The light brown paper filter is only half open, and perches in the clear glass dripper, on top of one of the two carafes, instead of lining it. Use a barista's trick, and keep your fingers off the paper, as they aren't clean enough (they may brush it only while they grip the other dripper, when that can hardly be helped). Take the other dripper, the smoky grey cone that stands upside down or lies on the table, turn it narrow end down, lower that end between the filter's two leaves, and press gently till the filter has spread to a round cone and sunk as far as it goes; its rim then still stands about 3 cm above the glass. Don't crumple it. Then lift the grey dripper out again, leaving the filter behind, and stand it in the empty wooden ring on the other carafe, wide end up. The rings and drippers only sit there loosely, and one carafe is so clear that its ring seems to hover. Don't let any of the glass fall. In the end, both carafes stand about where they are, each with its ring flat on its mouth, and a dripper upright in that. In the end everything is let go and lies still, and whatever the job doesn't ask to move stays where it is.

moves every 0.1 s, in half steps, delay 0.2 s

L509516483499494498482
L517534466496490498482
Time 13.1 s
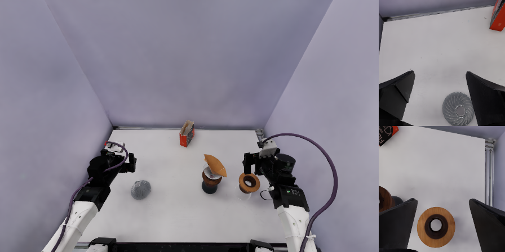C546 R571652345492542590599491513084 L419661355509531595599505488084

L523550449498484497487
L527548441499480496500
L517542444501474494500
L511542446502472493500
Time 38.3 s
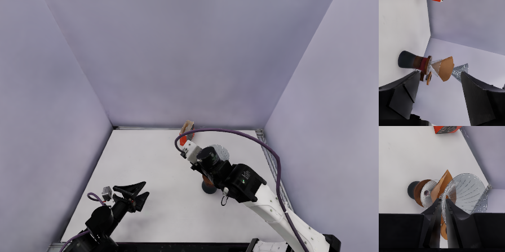C546 R514638334475560576560448561004 L448664318535520592494403523067

R496516495500498510496
R495516494500498510496
R495518494499498508496
R495518494500498510496
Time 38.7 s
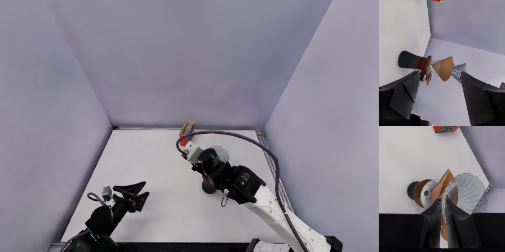C546 R515640334475560576561448560004 L448664318535520592494403523067

R495516494500498510496
R497518492500496510496
R495516494500496510496
R495516494500496510496
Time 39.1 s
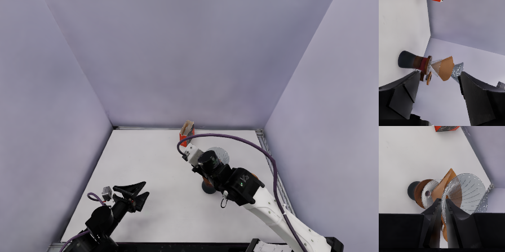C546 R515643334475559576561448560004 L448664318535520592494403523067

R494516495499496508496
R494518495499496508496
R494518495499496508496
R495520494499496508496
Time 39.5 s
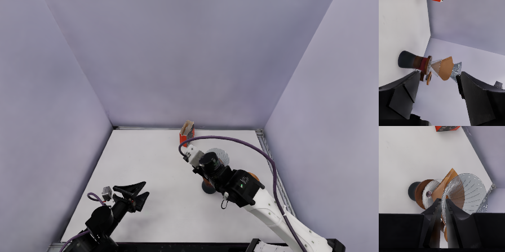C546 R516645335475559577562449560004 L448664318535520592494403523067

R494520492501496507496
R494518492501496507496
R494518492501496507496
R492518493501496507496
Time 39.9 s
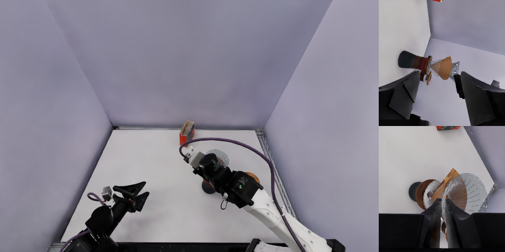C546 R516648335474559576562449560004 L448664318535520592494403523067

R492518493501496507496
R494518492499496506496
R494518492499496506496
R494518492501496507496
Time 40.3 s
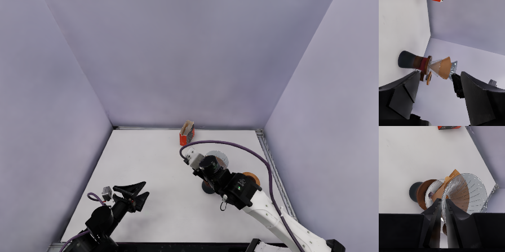C546 R516650335474559577562449560004 L448664318535520592494403523067

R494520492501496507496
R494520492501496507496
R494516492501496507496
R494518492501496507496
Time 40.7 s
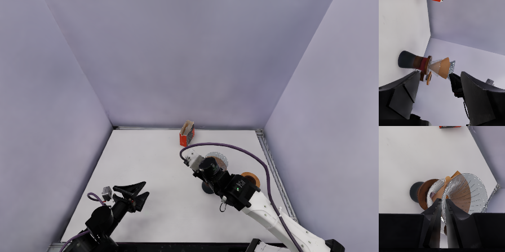C546 R516653335474559576562449560004 L448664318535520592494403523067

R494520492499496506496
R494516492499496506496
R494516492499496506496
R494516492501496507496
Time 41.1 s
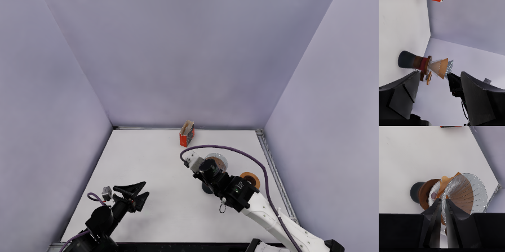C546 R516655335474559576562449560004 L448664318535520592494403523067

R494520492499496506496
R494520489496496505496
R494518489496496505496
R496520488495496504496
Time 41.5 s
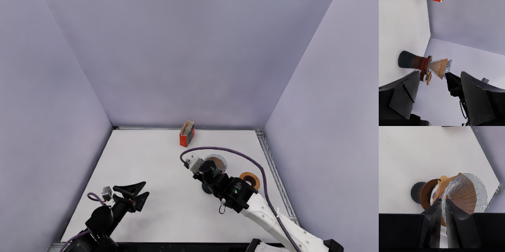C546 R516657335474559577562449560004 L448664318535520592494403523067

R496524488494496502496
R497526487491496502496
R497524487493496501496
R497524487493496501496
